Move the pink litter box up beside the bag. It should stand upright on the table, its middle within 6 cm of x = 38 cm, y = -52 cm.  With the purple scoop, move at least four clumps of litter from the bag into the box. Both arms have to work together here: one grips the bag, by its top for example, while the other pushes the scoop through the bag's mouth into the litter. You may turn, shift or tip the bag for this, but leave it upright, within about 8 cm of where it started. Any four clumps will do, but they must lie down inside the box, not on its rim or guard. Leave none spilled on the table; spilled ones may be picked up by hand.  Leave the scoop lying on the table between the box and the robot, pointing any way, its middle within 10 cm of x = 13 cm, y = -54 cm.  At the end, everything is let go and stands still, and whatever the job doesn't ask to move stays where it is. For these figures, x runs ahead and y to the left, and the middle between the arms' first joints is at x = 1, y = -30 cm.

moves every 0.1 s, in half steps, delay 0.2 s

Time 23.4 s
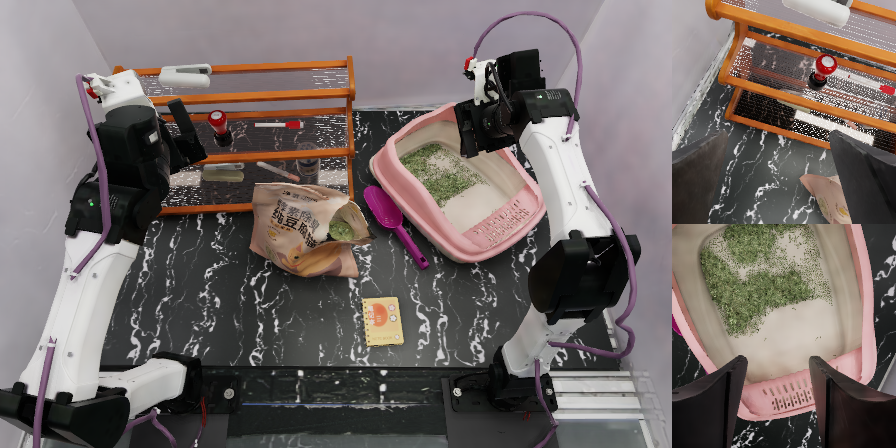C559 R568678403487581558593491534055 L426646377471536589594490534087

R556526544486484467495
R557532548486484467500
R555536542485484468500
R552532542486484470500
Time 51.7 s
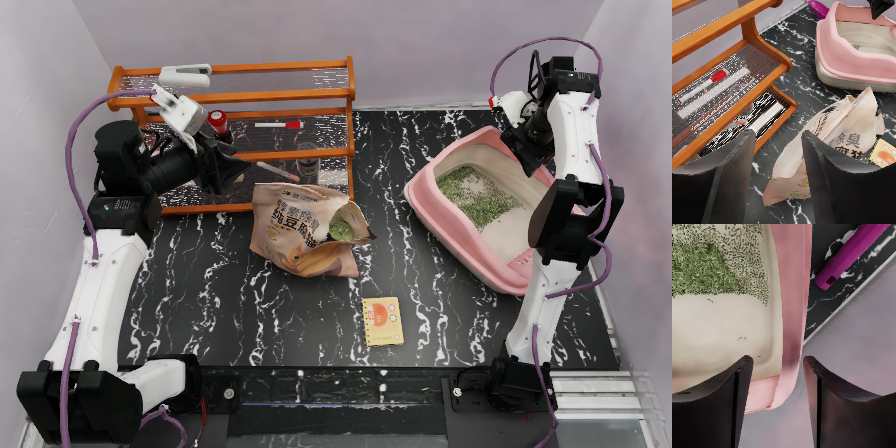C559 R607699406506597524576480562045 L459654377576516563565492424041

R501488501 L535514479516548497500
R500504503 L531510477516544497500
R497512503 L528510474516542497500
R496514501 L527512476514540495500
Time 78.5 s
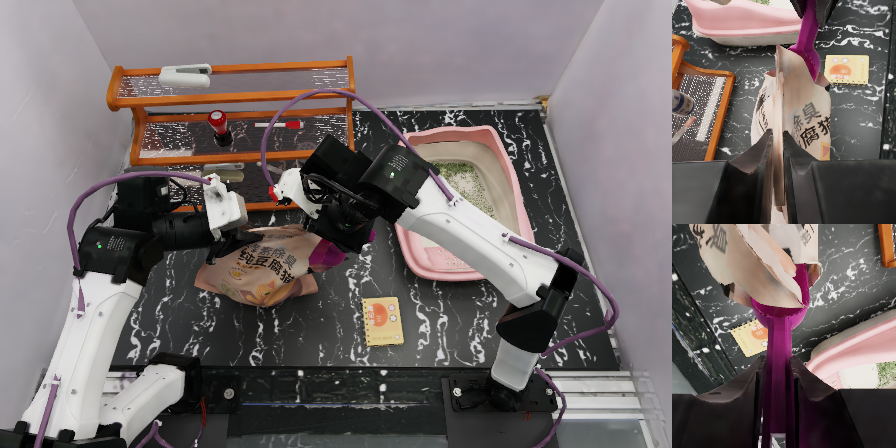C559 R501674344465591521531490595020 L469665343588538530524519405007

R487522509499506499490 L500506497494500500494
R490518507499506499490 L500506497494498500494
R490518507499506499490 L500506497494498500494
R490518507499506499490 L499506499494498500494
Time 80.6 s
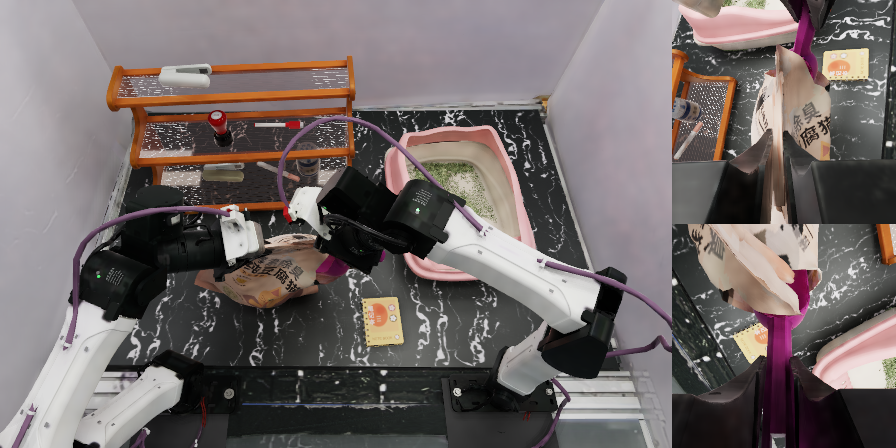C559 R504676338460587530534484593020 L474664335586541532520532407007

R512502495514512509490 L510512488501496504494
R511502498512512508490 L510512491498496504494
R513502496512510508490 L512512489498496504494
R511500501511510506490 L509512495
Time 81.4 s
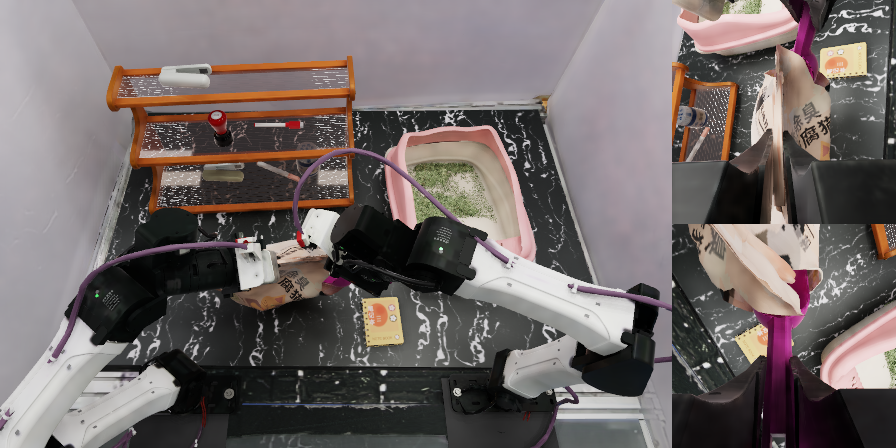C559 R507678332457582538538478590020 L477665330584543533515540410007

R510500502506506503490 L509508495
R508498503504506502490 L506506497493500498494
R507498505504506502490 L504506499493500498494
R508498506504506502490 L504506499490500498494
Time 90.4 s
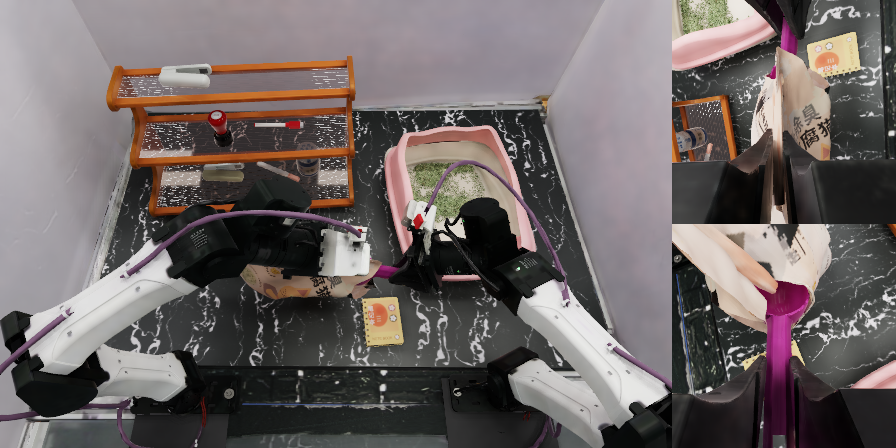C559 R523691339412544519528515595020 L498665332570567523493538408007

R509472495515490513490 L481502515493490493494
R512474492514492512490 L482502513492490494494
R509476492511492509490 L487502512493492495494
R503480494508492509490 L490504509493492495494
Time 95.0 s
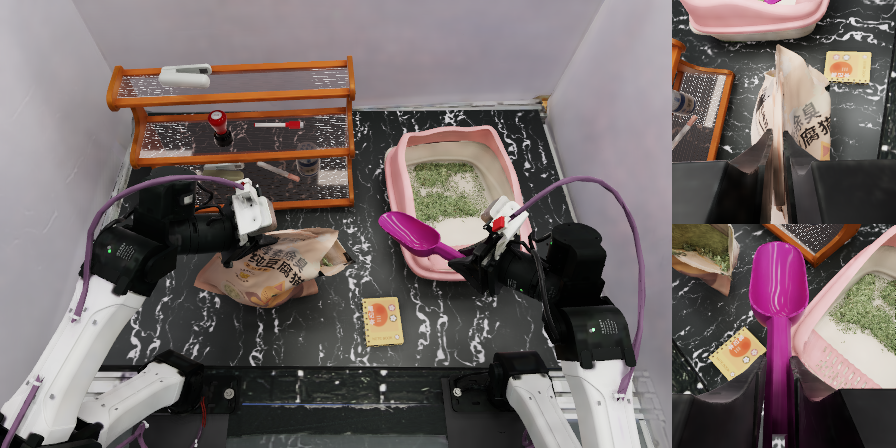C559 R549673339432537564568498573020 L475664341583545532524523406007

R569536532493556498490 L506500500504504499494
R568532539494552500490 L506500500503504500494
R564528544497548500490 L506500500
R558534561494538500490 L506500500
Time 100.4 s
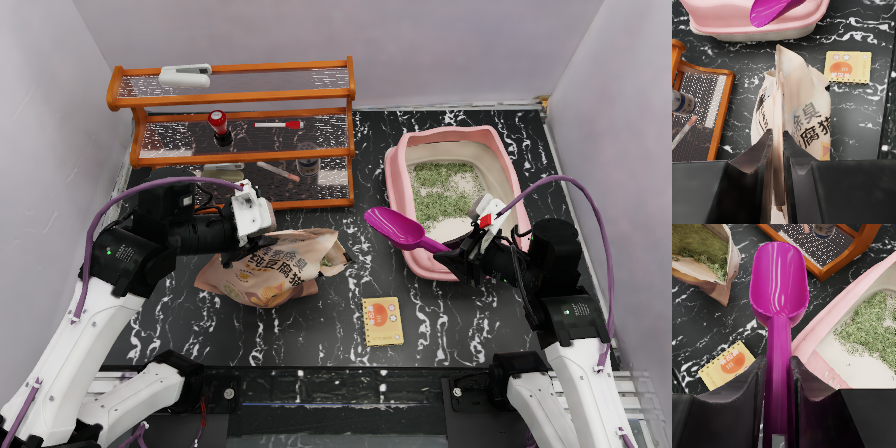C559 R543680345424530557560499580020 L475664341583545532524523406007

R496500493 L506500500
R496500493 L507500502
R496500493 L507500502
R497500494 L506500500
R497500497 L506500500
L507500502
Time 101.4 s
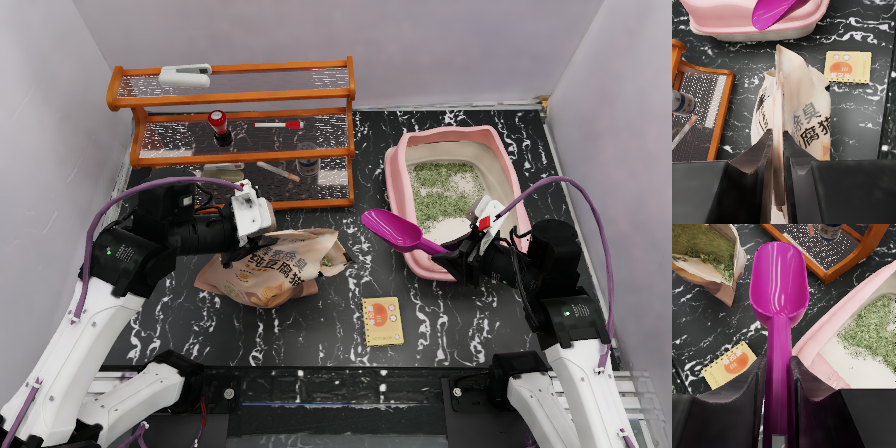C559 R542680344422529556558499581020 L475664341583545532524523406007

R511500501497504497490 L505478514514504498494
R524498503495506494490 L504458526524504494494
R534494504495508491490 L506438530534508490494
R539486508496508490490 L508418536545510487494
R549476507495510488490 L490408536554516476494
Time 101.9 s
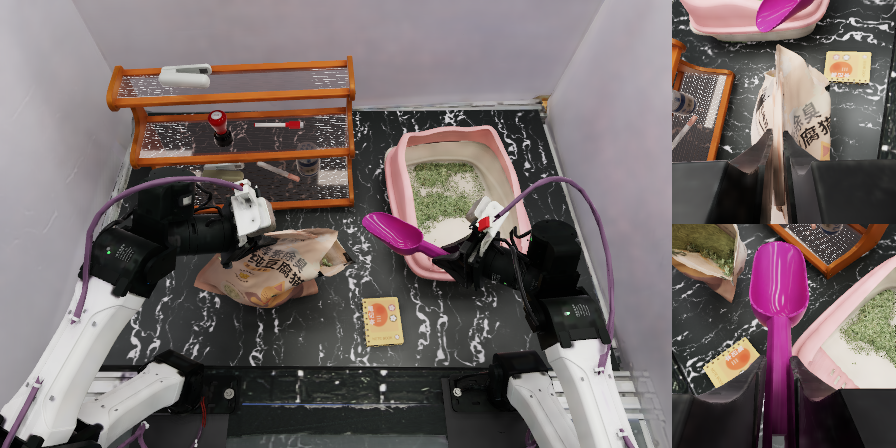C559 R544681344424532556559501581020 L475664341583545532524523406007

R558472504492512488490 L469400537561520466494
R568460509493518490490 L453390543564518461494
R569456508493518493490 L451380547570516464494
R544470501496510496490 L473356557578508473494
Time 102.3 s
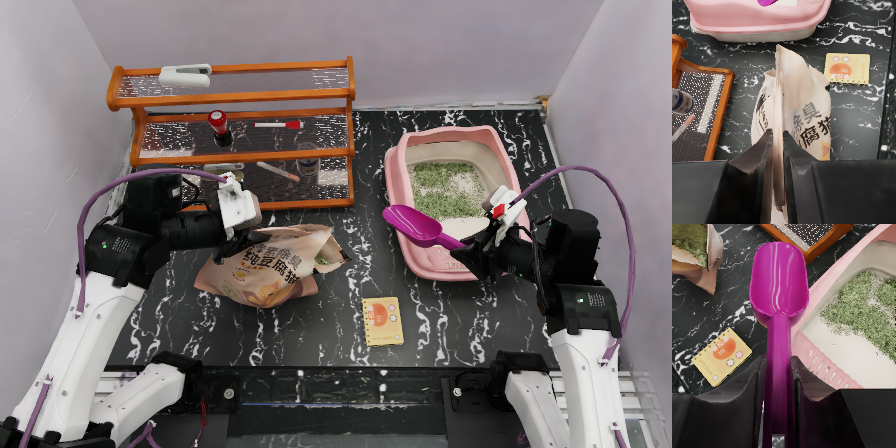C559 R552678346431538562566500575020 L470665344586540531526517405007

R519482494 L493350549583510481494
R498496489 L509346540590514489494
R493496490 L513344535594516490494
R495492494 L515344532594516490494
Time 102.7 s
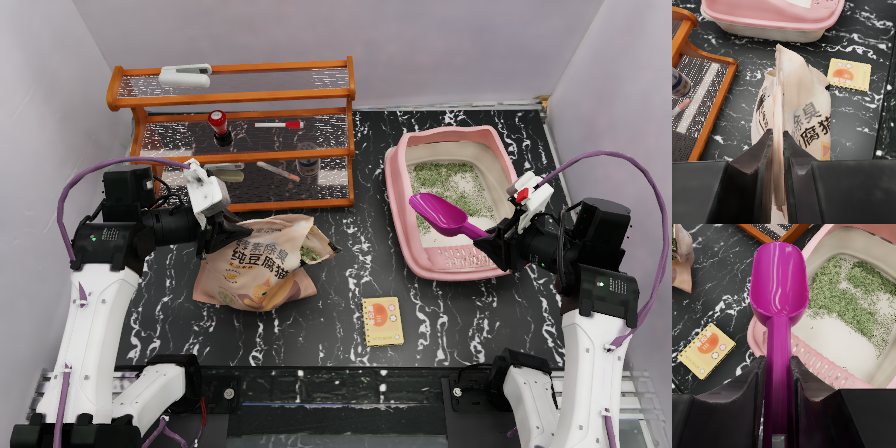C559 R560674348438541567573499568020 L463667347587535534534507406007

R496490496 L515344532594518490494
R497490497 L515344532594518490494
R499490499 L515346532595518492494
R499492499 L515348532592516492494
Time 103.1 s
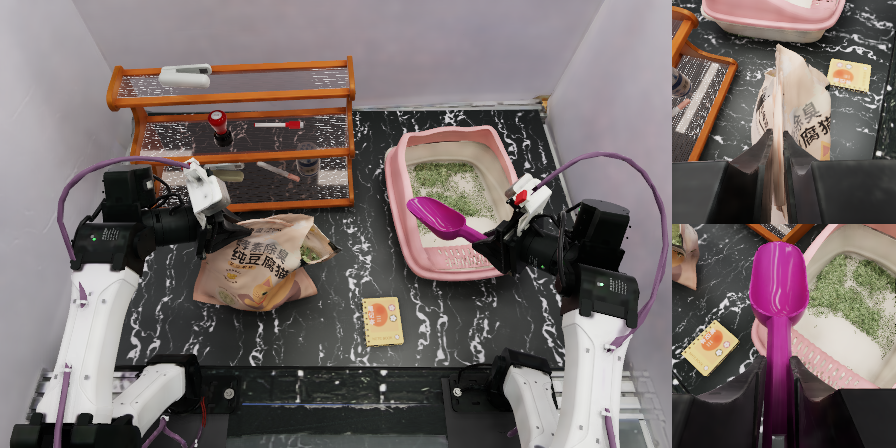C559 R560674347437542565572500570020 L463666347587535535534507406007

R500496500 L514354533590516492494
L507346558584504491494
L506366563575502494494
L520372579570490491494
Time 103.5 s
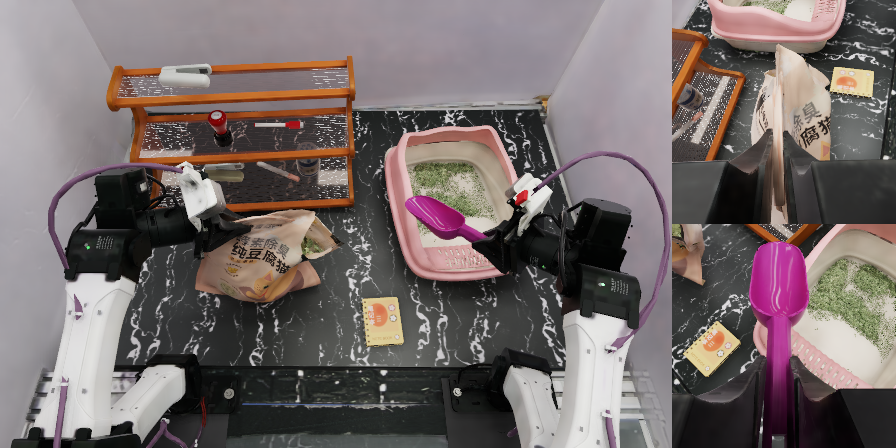C559 R559673347436541565571499571020 L464660346589529536532516407007

L537378588564480488494
L548378597562472485494
L535392592560472486494
L533390608558460480494
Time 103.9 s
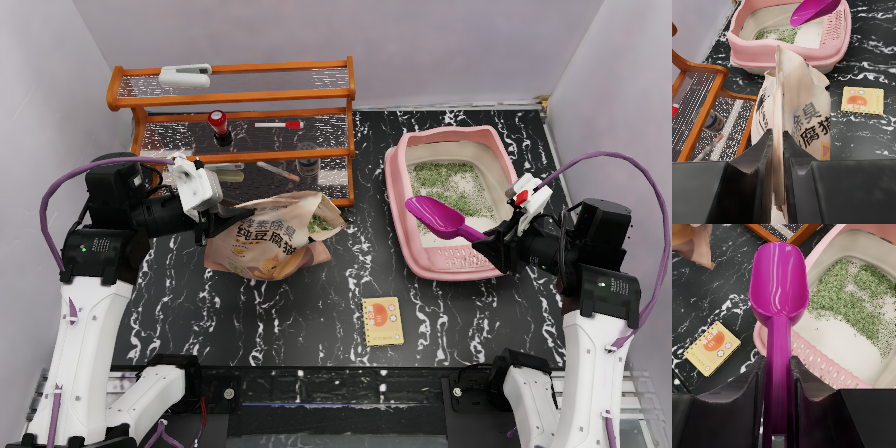C559 R559673347436541565571499571020 L468651348591521536531523408007

L513400610557458483494
L524394624561450477494
L513392615563454478494
L503392605565458479494
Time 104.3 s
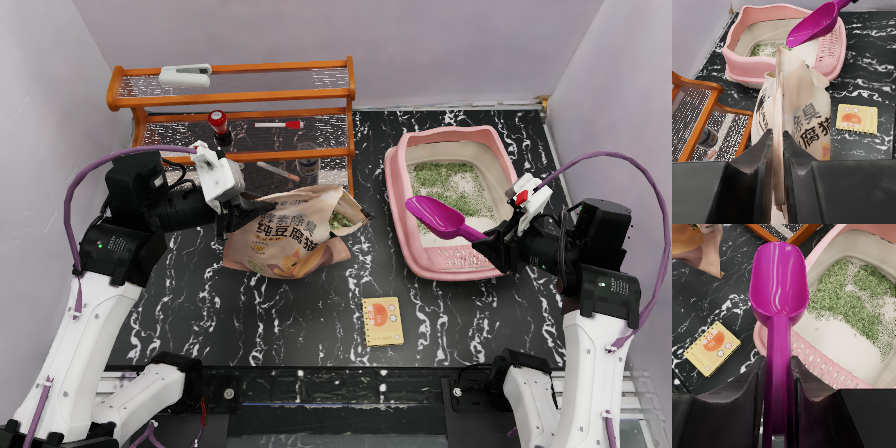C559 R559673347436541565571499571020 L476648349591520537533520408007

L512382605566456475494
L505382598566458475494
L503384592566462478494
L515376603562454468494
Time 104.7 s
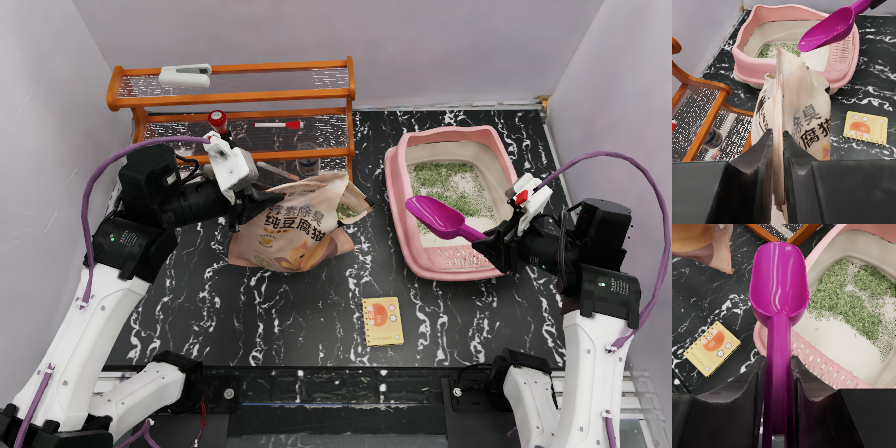C559 R559673347436541565571499571020 L479648353589519542538519410007

L509372600565456468494
L508372595567458469494
L496370588567460469494
L488366582568462471494
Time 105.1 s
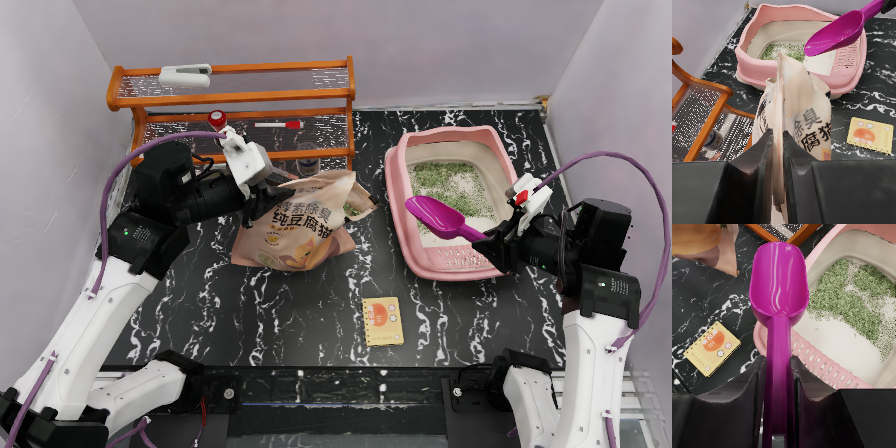C559 R559673347436541565571499571020 L483649356587520545541518411007

L486366577568464471494
L487368574568464471494
L488368573568466471494
L487368572569468472494
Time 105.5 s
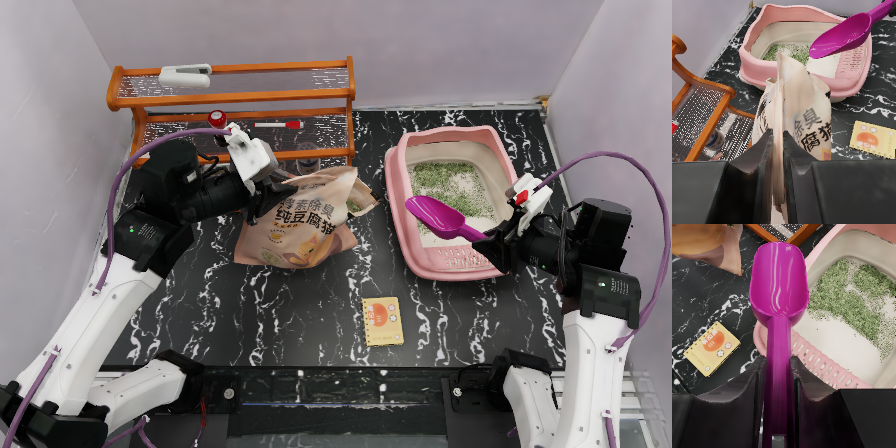C559 R559673347436541565571499571020 L483649358586520547544518412007

L487366566568470474494
L487362560566472472494
L489360553565476473494
L514352563563472465494
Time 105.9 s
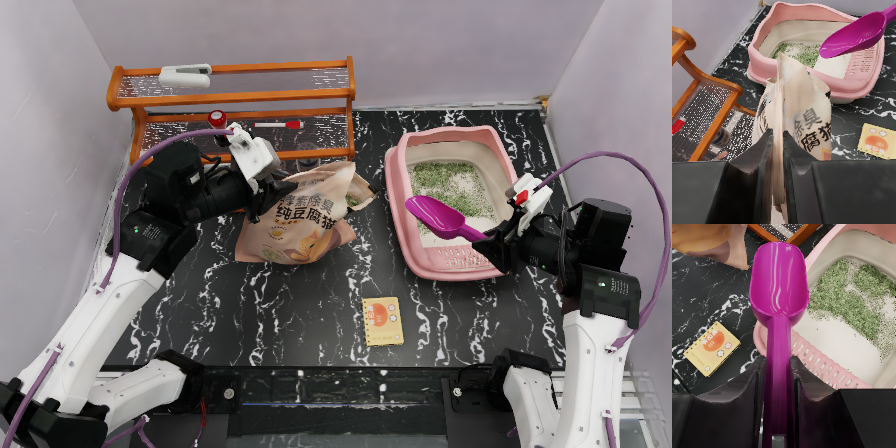C559 R559673347436541565571499571020 L483650360584519551548519414007

L516356556560476465494
L516362547557480467494
L516358545553480463494
L510356537553482466494
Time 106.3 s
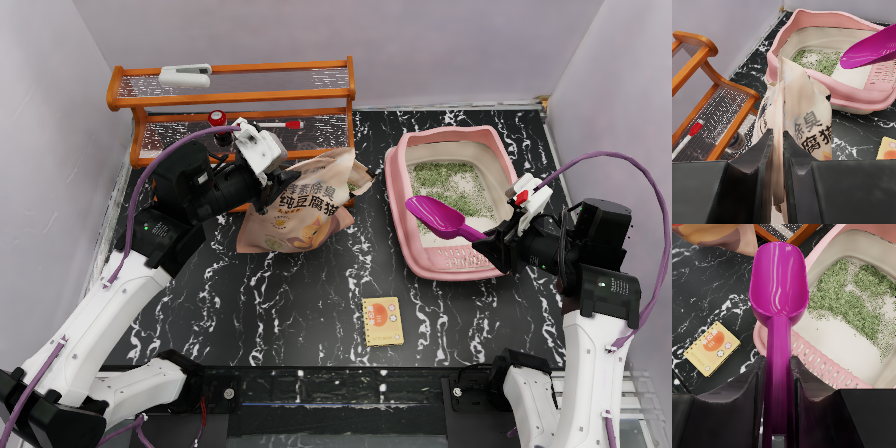C559 R559673347436541565571499571020 L485649365580516558555523419007

L507356534553484466494
L500354527554488467494
L493348522555488466494
L493346520557490467494
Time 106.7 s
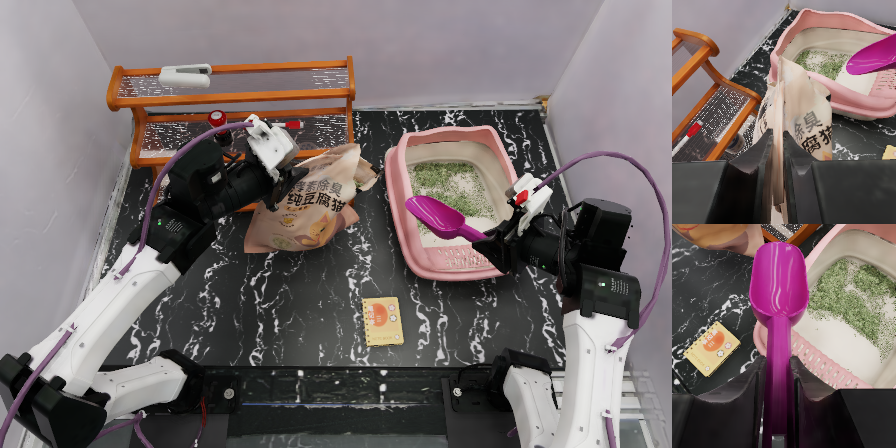C559 R559673347436541565571499571020 L487650367577516561558522421007

L493348520557492467494
L496348517557492467494
L498354513555494469494
L526362522548492464494
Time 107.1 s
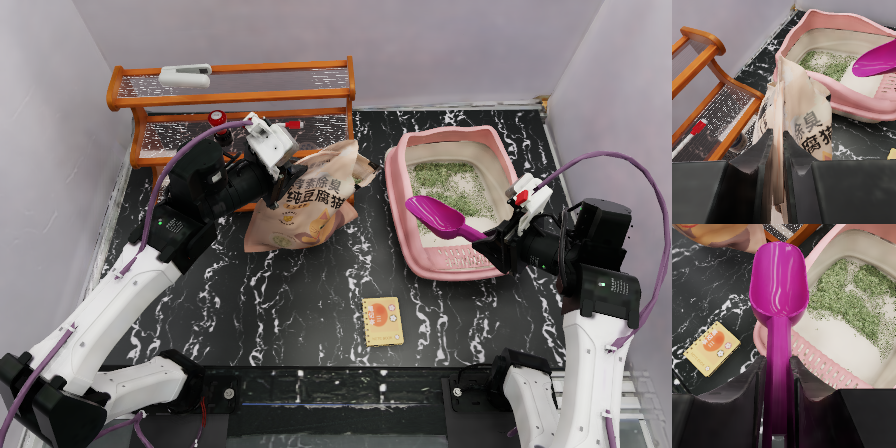C559 R559673347436541565571499571020 L487649369576515564560522423007

L554372532541490462494
L559382530537490464494
L558398528531494466494
L543406523530496467494
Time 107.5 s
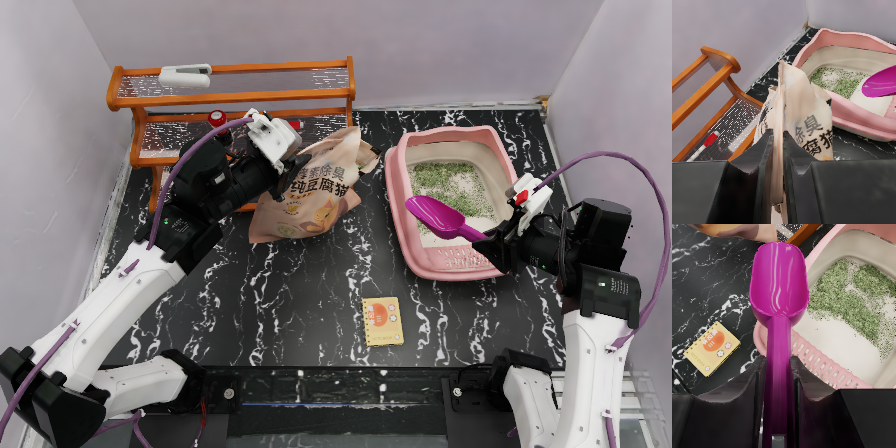C559 R559673347436541565571499571020 L490644371574507567564524427007

L520412519531496469494
L506414516535496471494
L495426510531496475494
L491444502527498479494
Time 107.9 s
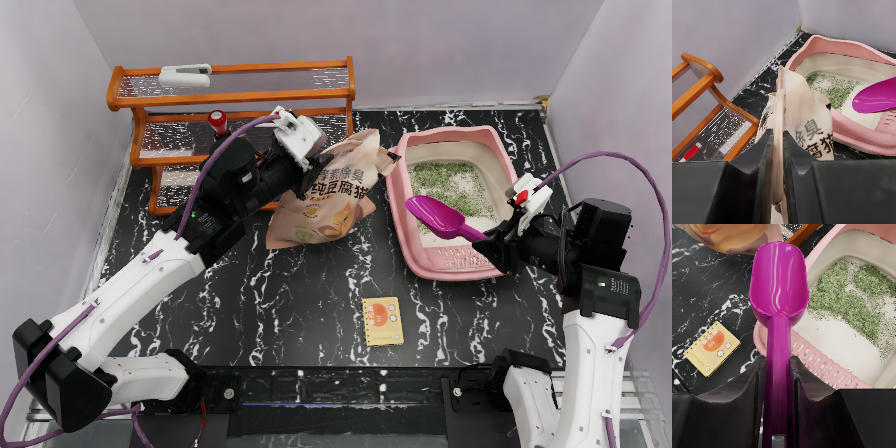C559 R559673347436541565571499571020 L498647373574507567564521426007

L483468494521500481494
L477490486518502484494
L464504478515502484494
L454506477515502481494
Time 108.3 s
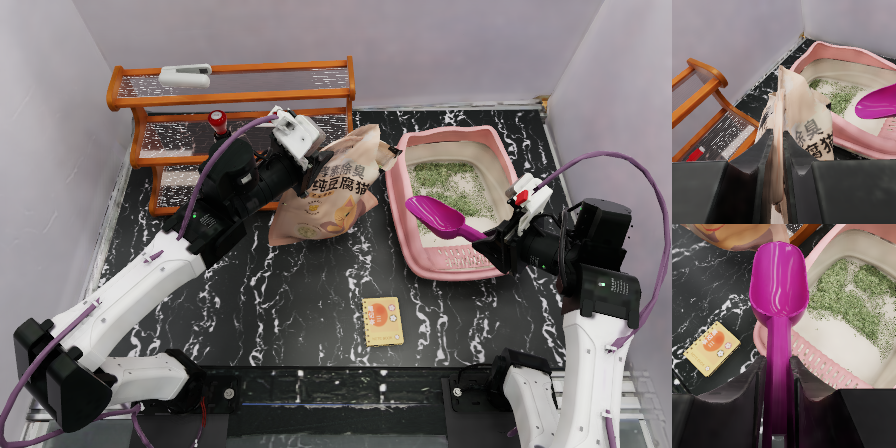C559 R559673347436541565571499571020 L497647373574505567565521427007

L449502476515502478494
L450498478518502475494
L460494480517502477494
L468496483517502480494
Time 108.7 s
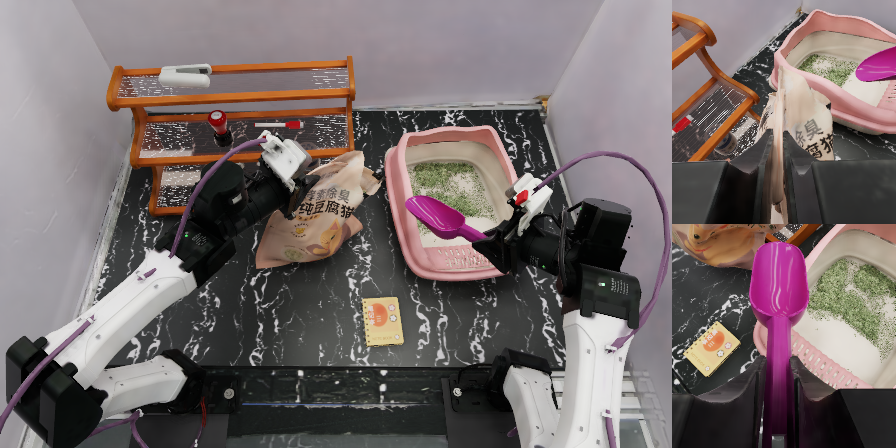C559 R559673347436541565571499571020 L490659369573512568566517427007

L484488488515504481494
L493482493515504484494
L500474497515504484533
L503474500515504484533
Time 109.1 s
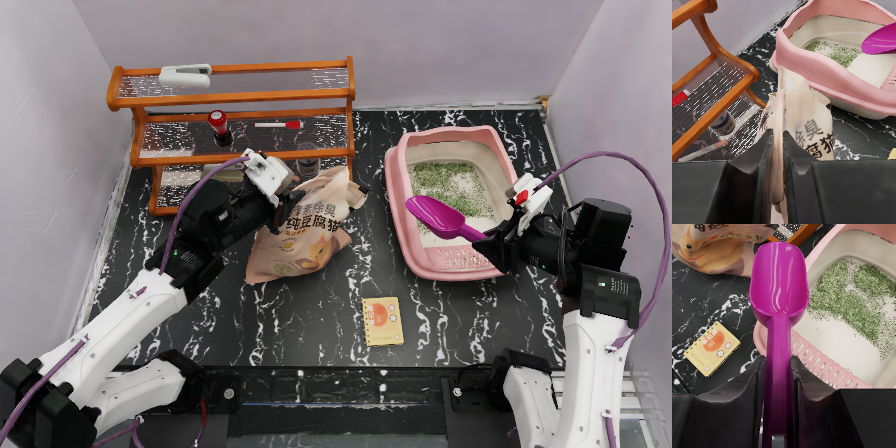C559 R559673347436541565571499571020 L485665367571513569567515427007

L501486499510504488528
L504582504477504507500
L513662523451504523500
L517696531438502530500
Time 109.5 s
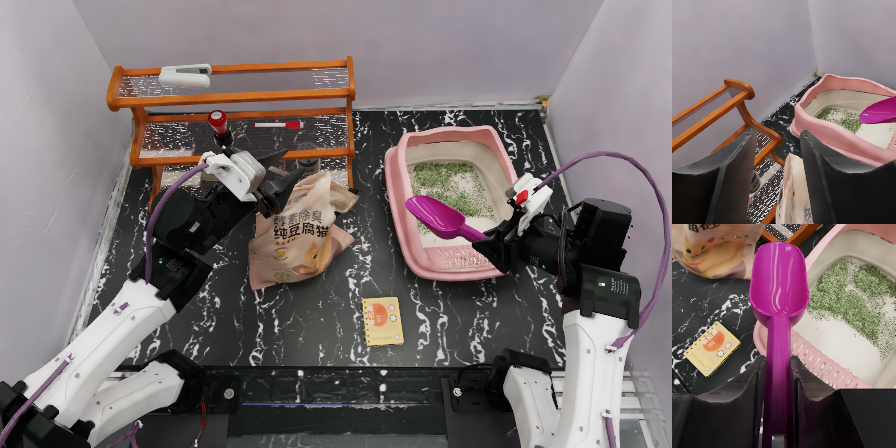C559 R559673347436541565571499571020 L483638363571476566570524433039

L513692526439502531500
L509676516443502527500
L503652506451502523500
L499610496462502518500
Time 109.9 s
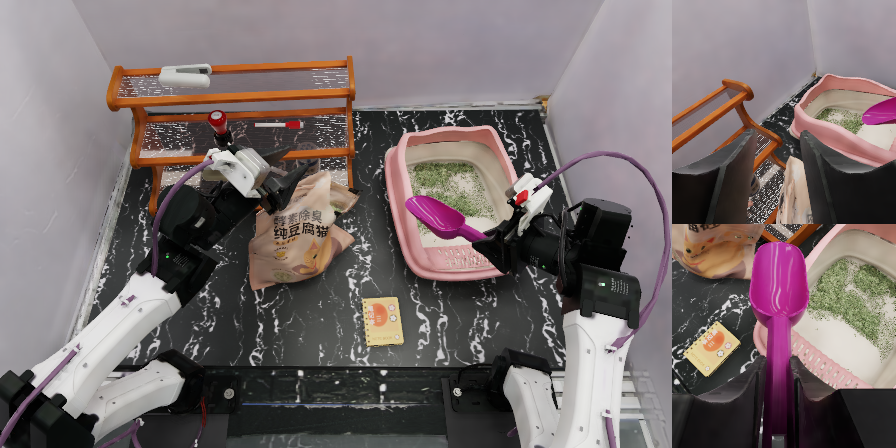C559 R559673347436541565571499571020 L485644367572482567569523431039

L500576492470502514500
L494536484474502510500
L490510480477502507500
L488490475481502503500
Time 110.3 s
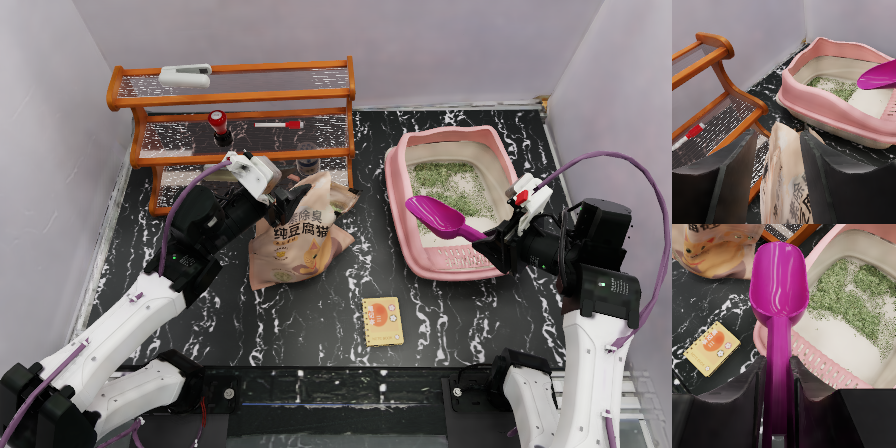C559 R559673347436541565571499571020 L485657367574496568567517428039

L486472472489502499500
L484468471492502497500
L483476472490502498500
L484480477490502498500
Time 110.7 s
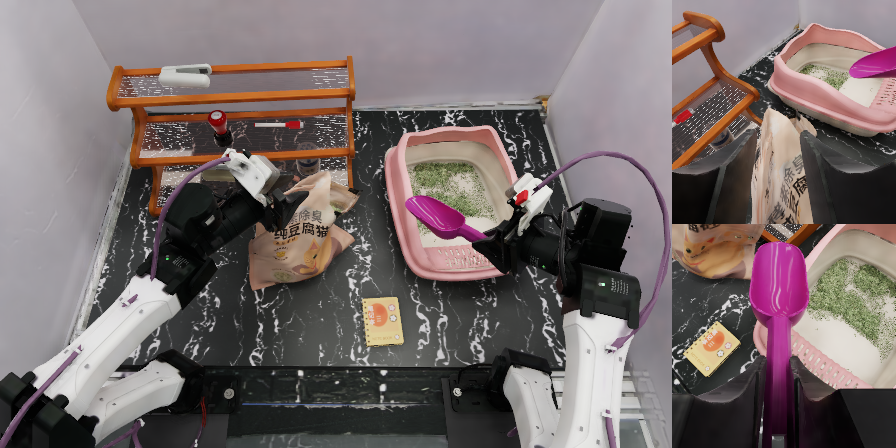C559 R559673347436541565571499571020 L484658364574501567566512426039

L485482478492502500500
L488482478492504500500
L487480477493504498500
L490480480494502500500
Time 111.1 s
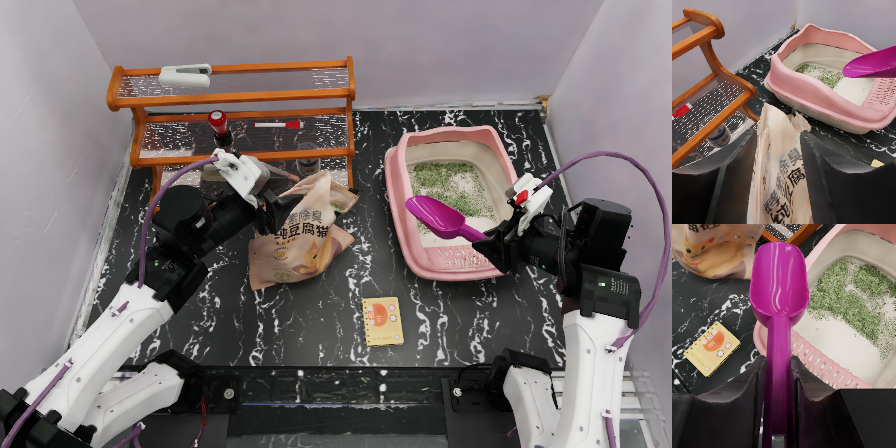C559 R559673347436541565571499571020 L482656362575502567566508426039

L492482483
L496484487
L498486491
L498484491
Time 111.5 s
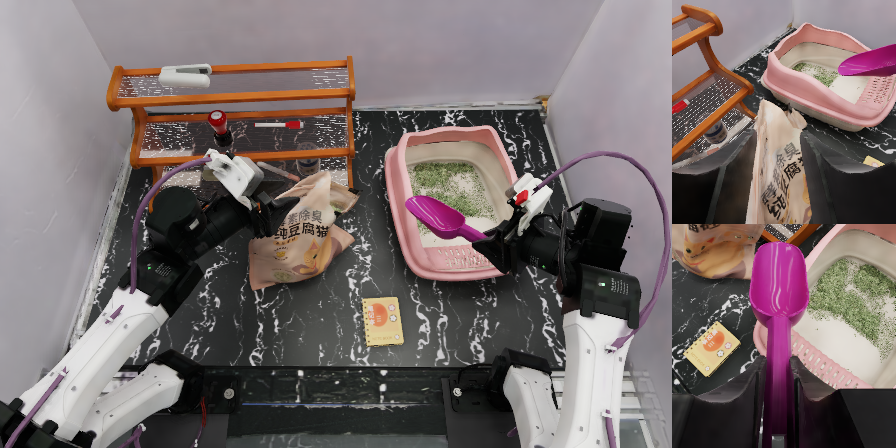C559 R559673347436541565571499571020 L480656360575503566566506425039

L498484491
L499484493
L500494494
hold
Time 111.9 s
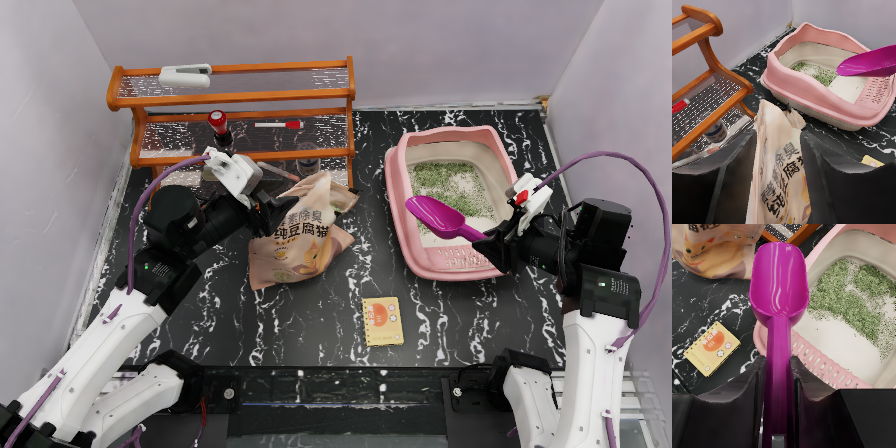C559 R559673347436541565571499571020 L480654360575503566566506425039

L501504499
hold
hold
hold
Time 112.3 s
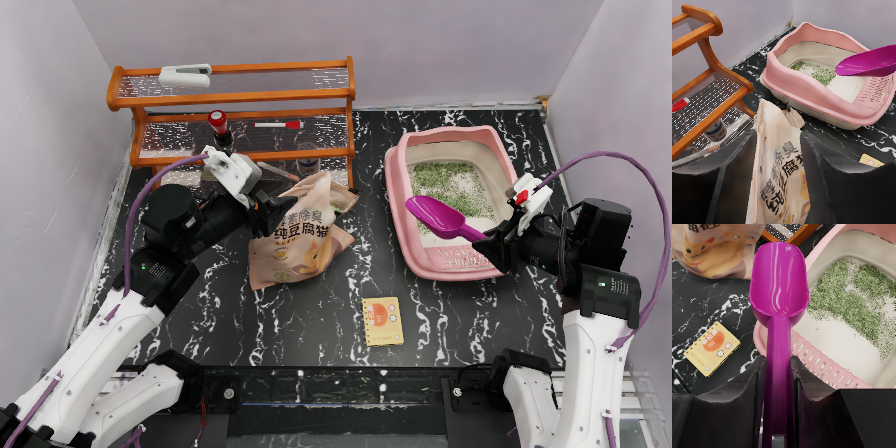C559 R559673347436541565571499571020 L480654359575504566566505425039

hold
L502506511491498511500
L503516521480496523500
L504526531469492534500
L504544531463492542500
